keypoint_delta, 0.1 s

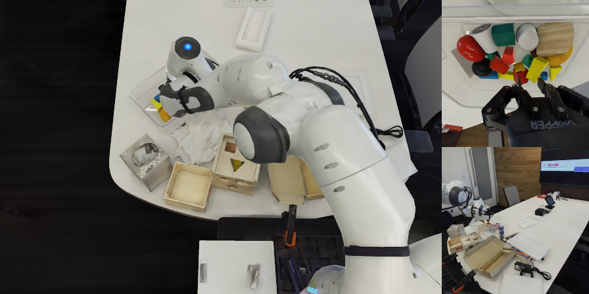R -162 928 710, -24 92 32, -73 5 -68, 45. Camera 1008, 1 89 45, 100 -1 0

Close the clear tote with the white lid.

R502487498496501496503501502
